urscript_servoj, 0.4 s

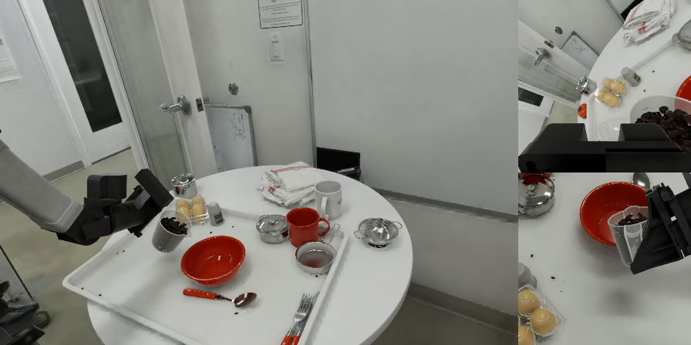R joints 9 131 65 42 -10 43, 534 146 158, 86 32 -40, -5 -74 -67, 8. Camera 147 -520 587, 72 54 -44, 54 -83 -13
servoj([0.1587, 2.2924, 1.1409, 0.7286, -0.1765, 0.7505])
rq_move(227)

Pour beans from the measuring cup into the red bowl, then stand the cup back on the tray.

servoj([-0.0218, 2.2903, 1.2114, 0.7403, -0.4449, 1.2759])
rq_move(255)
